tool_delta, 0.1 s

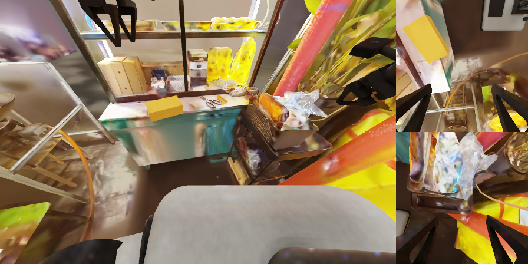R 464 155 307, 23 80 56, 88 -41 24, 71. L -209 41 411, 0 100 0, 0 0 -100, 89. Base. Camera 411, 0 71 70, 100 0 0

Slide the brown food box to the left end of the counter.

R500500500500500500501 L500500500500500500499 B509502496
